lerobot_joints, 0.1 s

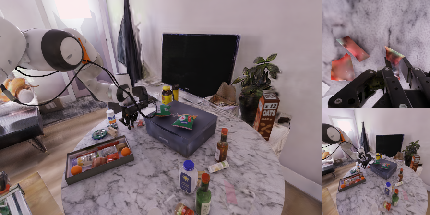R joints 22 57 2 -85 -3 142 -62, 638 282 17, -1 0 -100, -100 7 1, 22. Camera 150 -427 588, 66 59 -47, 64 -76 -6
{"j1.pos": 22.2, "j2.pos": 56.7, "j3.pos": 1.7, "j4.pos": -84.6, "j5.pos": -2.6, "j6.pos": 142.1, "j7.pos": -61.6, "grip.pos": 25}

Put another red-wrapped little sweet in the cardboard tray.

{"j1.pos": 24.2, "j2.pos": 42.0, "j3.pos": 0.0, "j4.pos": -97.8, "j5.pos": -0.8, "j6.pos": 140.7, "j7.pos": -50.8, "grip.pos": 0}
